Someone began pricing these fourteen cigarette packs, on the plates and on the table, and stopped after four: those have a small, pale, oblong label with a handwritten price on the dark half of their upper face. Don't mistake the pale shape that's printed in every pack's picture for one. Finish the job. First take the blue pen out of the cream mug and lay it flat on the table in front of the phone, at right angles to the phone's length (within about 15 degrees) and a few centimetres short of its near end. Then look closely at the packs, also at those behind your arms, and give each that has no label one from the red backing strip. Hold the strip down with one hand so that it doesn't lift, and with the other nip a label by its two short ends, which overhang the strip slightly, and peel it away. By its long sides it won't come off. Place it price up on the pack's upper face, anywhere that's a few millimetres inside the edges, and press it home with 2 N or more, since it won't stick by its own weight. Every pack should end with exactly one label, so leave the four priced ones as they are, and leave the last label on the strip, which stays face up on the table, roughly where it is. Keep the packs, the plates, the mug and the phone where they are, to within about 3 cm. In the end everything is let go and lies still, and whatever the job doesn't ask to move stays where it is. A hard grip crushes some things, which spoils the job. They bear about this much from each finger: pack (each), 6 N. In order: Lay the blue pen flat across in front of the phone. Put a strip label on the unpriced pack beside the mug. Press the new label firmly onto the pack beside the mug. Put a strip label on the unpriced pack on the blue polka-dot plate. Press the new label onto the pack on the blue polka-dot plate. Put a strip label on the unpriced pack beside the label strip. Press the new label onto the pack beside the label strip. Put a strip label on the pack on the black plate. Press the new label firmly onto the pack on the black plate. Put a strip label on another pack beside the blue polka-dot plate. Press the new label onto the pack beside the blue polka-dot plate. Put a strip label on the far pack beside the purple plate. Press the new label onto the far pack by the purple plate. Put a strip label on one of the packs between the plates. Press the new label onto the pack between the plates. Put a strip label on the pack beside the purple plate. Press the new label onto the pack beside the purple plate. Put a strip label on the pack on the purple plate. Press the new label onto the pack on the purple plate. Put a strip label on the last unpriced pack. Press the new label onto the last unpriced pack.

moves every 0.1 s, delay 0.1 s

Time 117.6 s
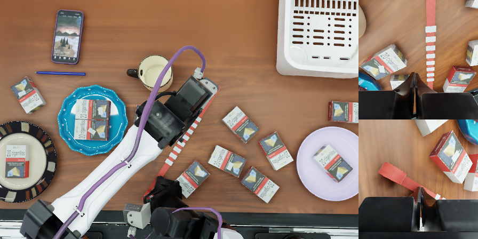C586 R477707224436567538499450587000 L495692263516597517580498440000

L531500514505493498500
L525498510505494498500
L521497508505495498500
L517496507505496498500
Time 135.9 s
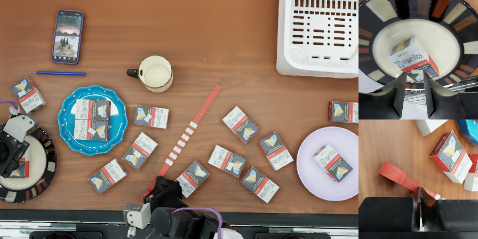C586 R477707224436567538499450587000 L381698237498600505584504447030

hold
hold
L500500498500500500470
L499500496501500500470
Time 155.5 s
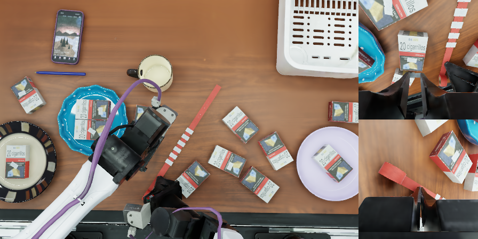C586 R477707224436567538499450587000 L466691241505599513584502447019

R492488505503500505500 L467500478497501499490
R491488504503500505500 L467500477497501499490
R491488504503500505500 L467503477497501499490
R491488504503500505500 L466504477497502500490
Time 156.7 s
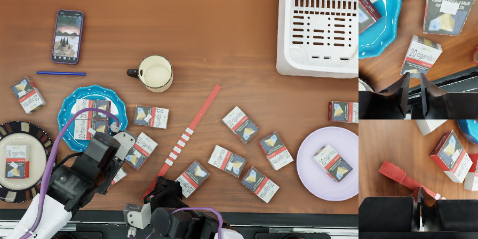C586 R479707223438569537497451587000 L444697229503599511584503446019

R489462505503500509500 L500513496494500500490
R485458506504500510500 L500514494492500501490
R481456507504501512500 L499514493492500501490
R478454508505501513500 L499511493493501501490
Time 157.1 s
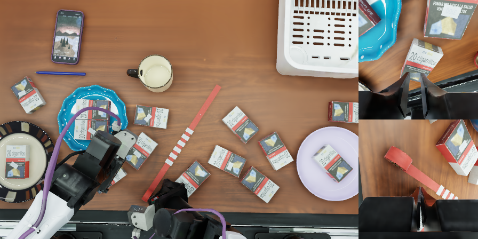C586 R483707222441573535494453588000 L444699229502600509584503446019

R475451510505501514500 L500509493494501500490
R473448512506501516500 L500509493494500500490
R471446512506501517500 L499510492493500501490
R470448512507501517500 L499511492493500501490
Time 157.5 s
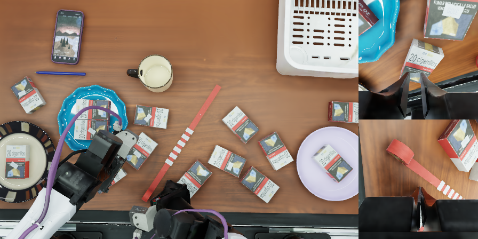C586 R484706221443574534493454589000 L444700229502600508584503446019

R469451512506501517500 L499510492492500501490
R469453512506501517500 L499509492493500501490
R469454513507501517500 L500507493494500500490
R469454512507501517500 L500506493495500500490
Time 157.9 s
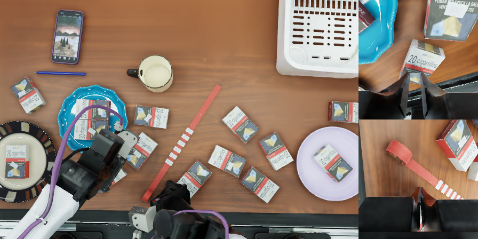C586 R484705221443575534493454589000 L443701228501600506584503446019

R469454512507501518500 L500505494495500500490
R472457512506501517500 L500505494495500500490
R478466509505501514500 L500505494495500500490
R487481506503501508500 L500503495496500500490
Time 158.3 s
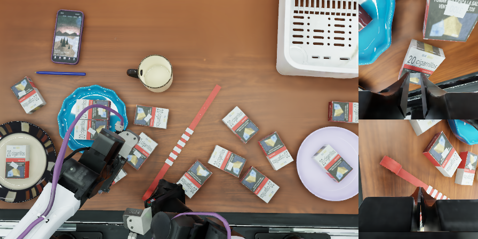C586 R478695223435566537499450587000 L444702228501600504584501446019

R494494503502500504500 L500501497
R499501502
R500503501
R502505500
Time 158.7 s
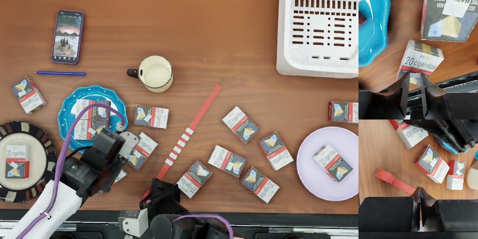C586 R475692224431562538502449586000 L444703227501600502584500446019

R503506499
R504507499
R504507499
R504507499
R504507499
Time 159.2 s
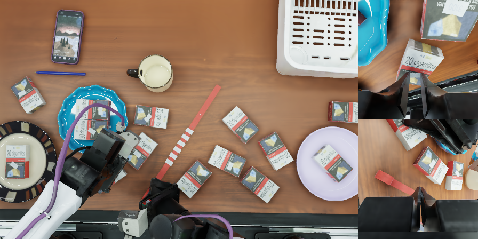C586 R475692224431561539502448586000 L444703227501600502584500446019

R504506499
R503505499
R502504499
R501503499
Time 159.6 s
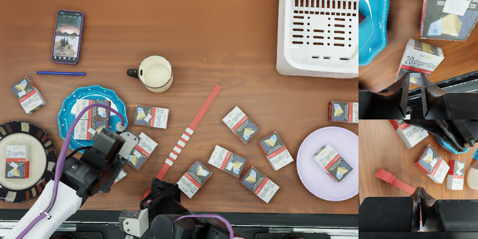C586 R476693224432562538502449586000 L444703227501600502584500446019

R501503500
R501502500
hold
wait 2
L500499501501500500514
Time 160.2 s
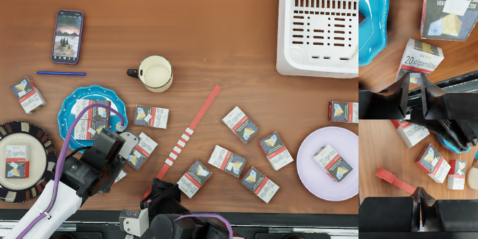C586 R476693224432562538501449586000 L444703227501600502584500446019

L500499501500500500512
L501495503503500498511
L503491504505500497500
L503491504505500497500
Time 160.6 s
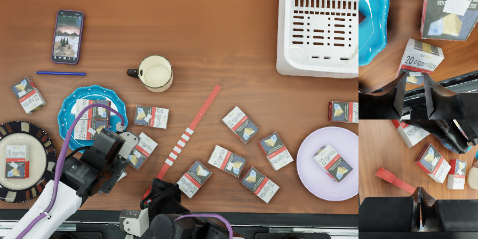C586 R476693224432563538501449586000 L444703227501600502584500446030

L502491504504500497500
L502494503503500498500
L501496502
L502496502
